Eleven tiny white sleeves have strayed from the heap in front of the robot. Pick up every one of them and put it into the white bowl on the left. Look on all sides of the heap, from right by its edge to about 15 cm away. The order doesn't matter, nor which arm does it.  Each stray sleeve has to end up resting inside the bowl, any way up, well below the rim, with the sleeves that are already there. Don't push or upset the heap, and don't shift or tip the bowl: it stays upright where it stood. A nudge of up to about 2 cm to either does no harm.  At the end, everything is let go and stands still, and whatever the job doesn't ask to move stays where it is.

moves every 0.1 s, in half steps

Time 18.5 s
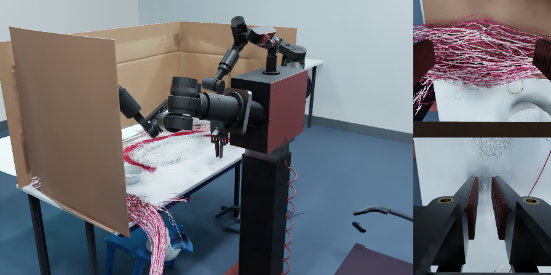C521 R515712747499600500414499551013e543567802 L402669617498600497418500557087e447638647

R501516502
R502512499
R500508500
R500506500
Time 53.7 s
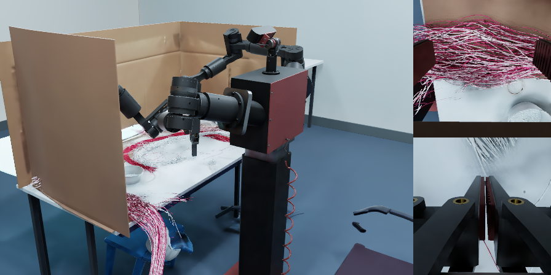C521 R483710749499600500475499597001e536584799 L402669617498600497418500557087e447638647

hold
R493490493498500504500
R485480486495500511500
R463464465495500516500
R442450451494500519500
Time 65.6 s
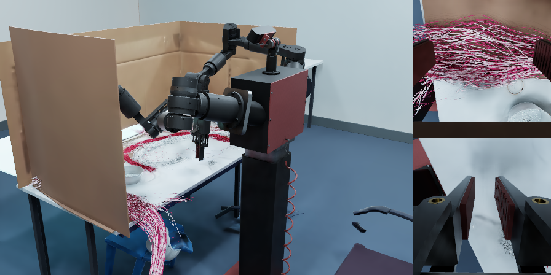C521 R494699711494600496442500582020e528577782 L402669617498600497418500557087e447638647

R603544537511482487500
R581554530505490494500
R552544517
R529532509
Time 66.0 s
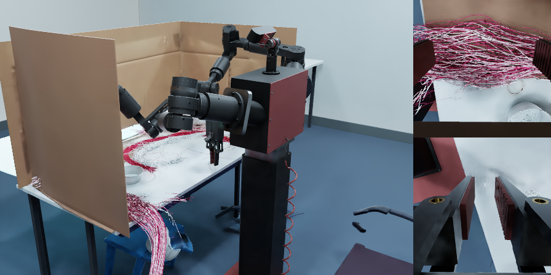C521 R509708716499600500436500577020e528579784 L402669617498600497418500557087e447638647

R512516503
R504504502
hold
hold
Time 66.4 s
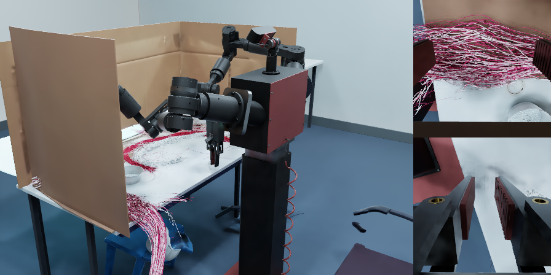C521 R509709717499600500437499577020e528579784 L402669617498600497418500557087e447638647

R502508499500500500491
R502514499500500500491
R502518499500500500493
R500520500
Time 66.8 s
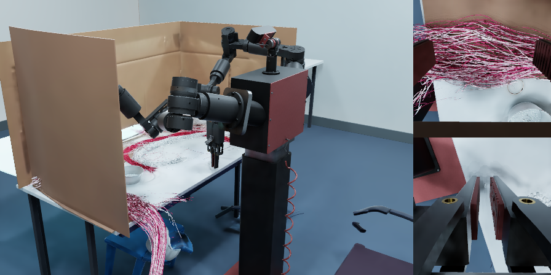C521 R509712716499600500436499577010e528581784 L402669617498600497418500557087e447638647

R501516502
R501512502
R502508499
R502506499
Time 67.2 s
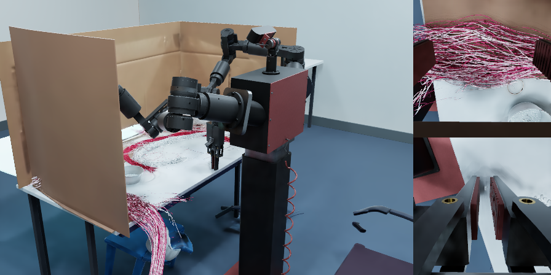C521 R509714716499600500436499577010e527582783 L402669617498600497418500557087e447638647

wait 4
R501500502
hold
R500500500500502500495
R500500500500502500495
R501500502500500500495
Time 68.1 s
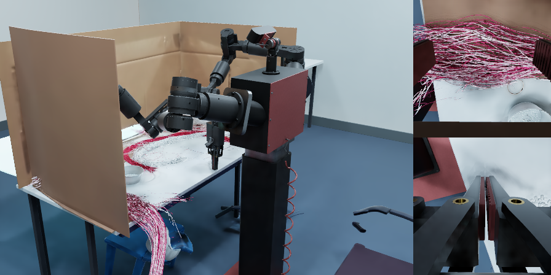C521 R509714716499600500437499577002e527582783 L402669617498600497418500557087e447638647

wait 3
R500494500
R500488500
R500478500
R499468498
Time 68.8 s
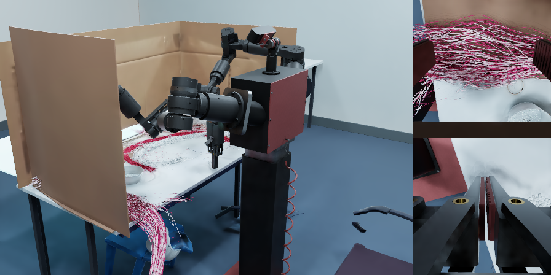C521 R509712716499600500437499578002e527581784 L402669617498600497418500557087e447638647

R500480500
R498494501
hold
hold
R490490497498500504500
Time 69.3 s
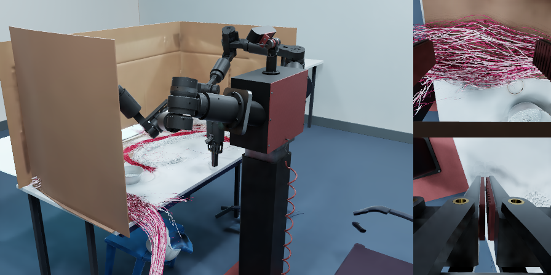C521 R509709716499600500437499577002e528579784 L402669617498600497418500557087e447638647

R481482494497500507500
R453468487497500512500
R430456479495500516500
R411454473495500516500
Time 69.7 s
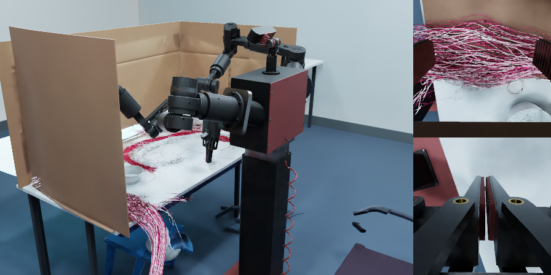C521 R501704713492600497437497577002e529576784 L402669617498600497418500557087e447638647

R402458470495500516500
R396468469495502516500
R397476466495500516500
R397484466495500516500
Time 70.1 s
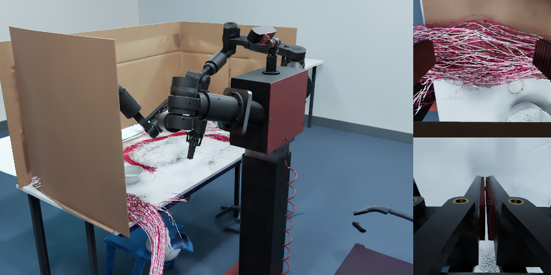C521 R480696707480598493437492578002e527575781 L402669617498600497418500557087e447638647

R397490466495502516500
R397494466495500516500
R395496467495500516500
R395496465495502516500
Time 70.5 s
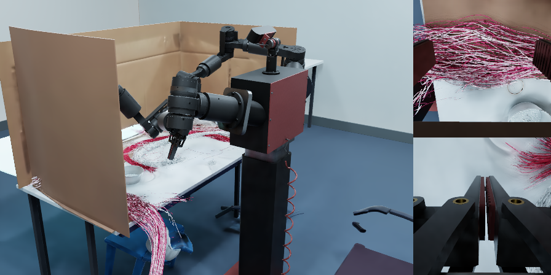C521 R454694699466593489439487578002e524580774 L402669617498600497418500557087e447638647

R395496465495500516500
R398496465493500515500
R397496466493502515500
R397506466495502516500
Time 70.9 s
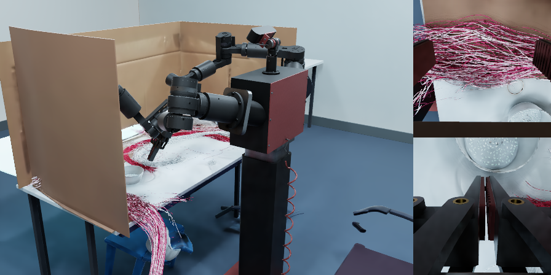C521 R432693692455588485441483579002e521587765 L402669617498600497418500557087e447638647

R399514467495500516500
R421542473495500511500
R439564480496502505500
R466556487
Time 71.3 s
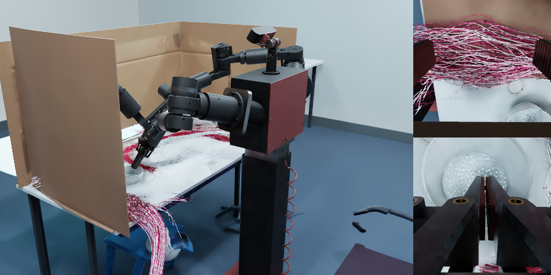C521 R416701688449584483442480579002e519598755 L402669617498600497418500557087e447638647

R487540492497502502500
R496520498
R500508500
hold
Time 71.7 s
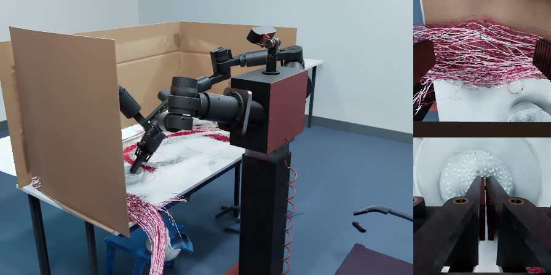C521 R415705687448583482442481579002e519602753 L402669617498600497418500557087e447638647

hold
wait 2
R500500500500500500521
R500498500500500500521
R505488504500500500516
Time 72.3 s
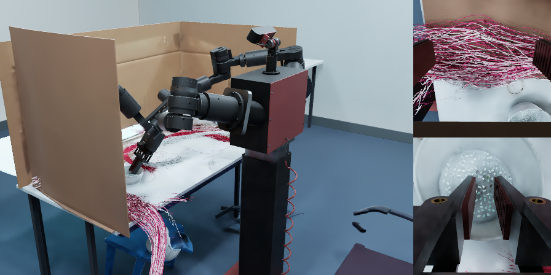C521 R415705687448583482442481579019e519601754 L402669617498600497418500557087e447638647

R511478509
R528456524500504497500
R543438538499508496500
R567450562499520491500
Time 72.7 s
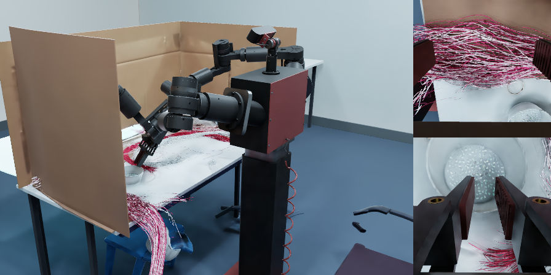C521 R422696692449585484447484584020e520592762 L402669617498600497418500557087e447638647

R590470580497534482500
R599488589496540478500
R600498588495546476500
R603502588494548475500
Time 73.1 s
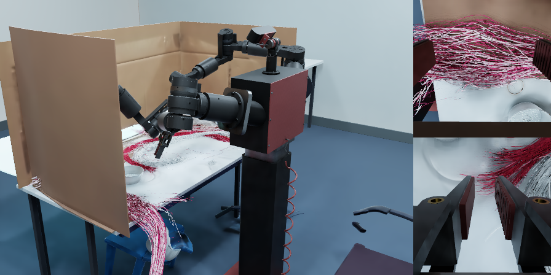C521 R443695710461592495476495597020e524582775 L402669617498600497418500557087e447638647

R602502587494552475500
R602504589494554472500
R600504588493552470500
R602508587493552473500
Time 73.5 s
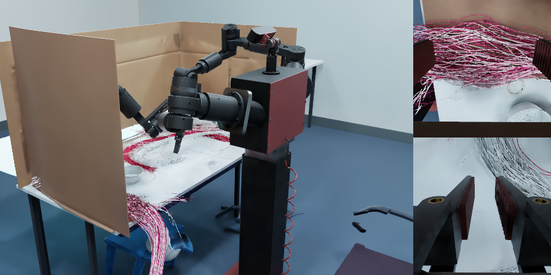C521 R465695728480598502517501599020e529577785 L402669617498600497418500557087e447638647

R603512588492550476500
R600524588494544477500
R599534586495542479500
R582544569497528485500
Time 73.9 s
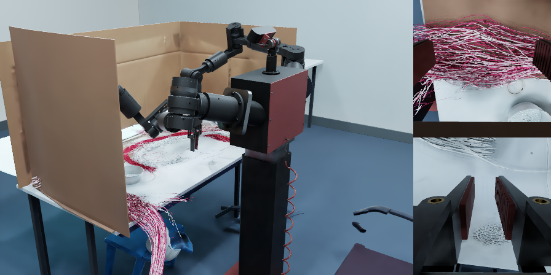C521 R485701746496600501547501588020e537577798 L402669617498600497418500557087e447638647

R564550555499514491500
R539542533499506496500
R522530516
R510516507
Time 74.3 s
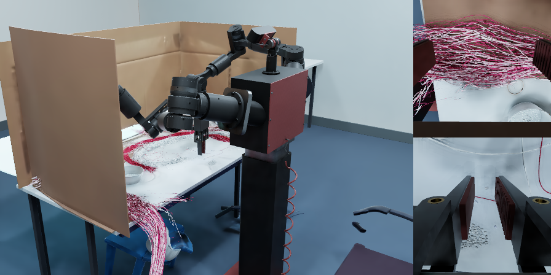C521 R493709752500600501551500586020e541580803 L402669617498600497418500557087e447638647

R504504502
hold
hold
R498506501500500500493
R497514500500500500493
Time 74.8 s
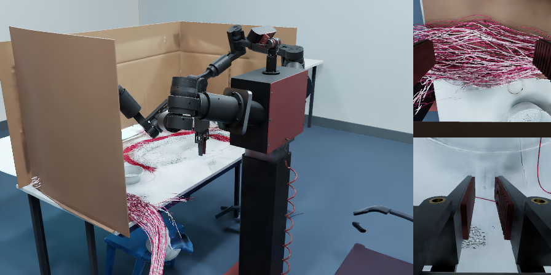C521 R493710752500600501551500586016e541580804 L402669617498600497418500557087e447638647

R499518498500500500495
R502518499
R502514499
R500512500
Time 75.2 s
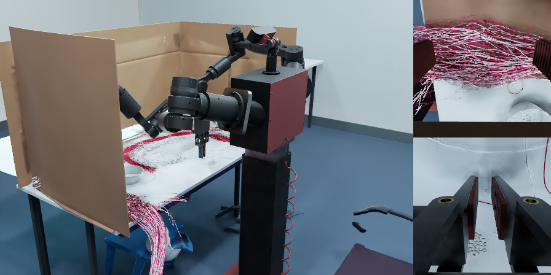C521 R493713752500600500551500586013e540582803 L402669617498600497418500557087e447638647

R500508500
R500506500
hold
hold
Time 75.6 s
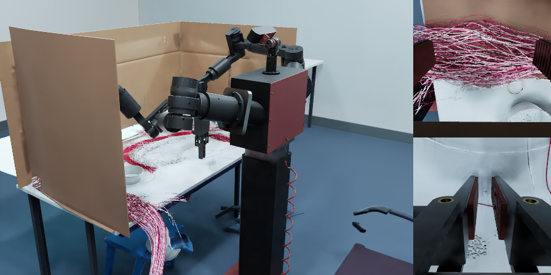C521 R493714752500600500551500586013e540583803 L402669617498600497418500557087e447638647

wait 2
R500500500500500500495
R500500500500500500495
R500500500500500500495
R499500498498500501495
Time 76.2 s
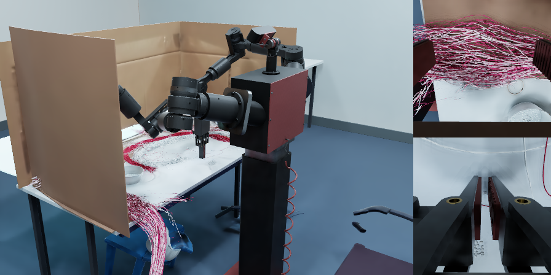C521 R493714753500600501551499586005e540583803 L402669617498600497418500557087e447638647

R499500498498500501495
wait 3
R499494498500500500509
R499488498
R498476497
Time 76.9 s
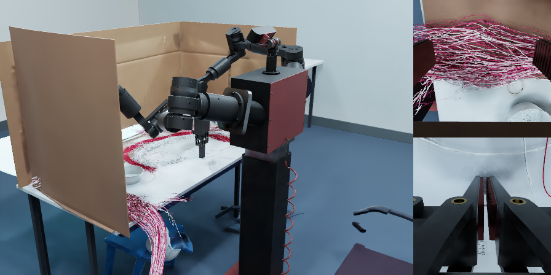C521 R493713752500600500551500586003e540582804 L402669617498600497418500557087e447638647

R499468498
R499480498
R500494500
hold
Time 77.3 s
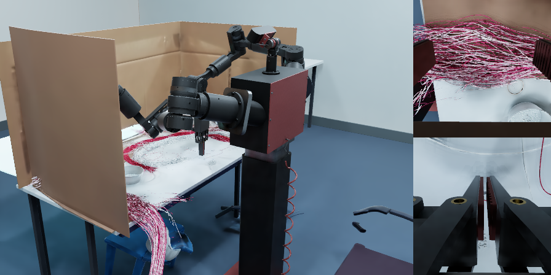C521 R493710752499600500551500586003e541580804 L402669617498600497418500557087e447638647

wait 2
R491490494499496506500
R482482486498494511500
R462466468498490518500
R442452453498486521500
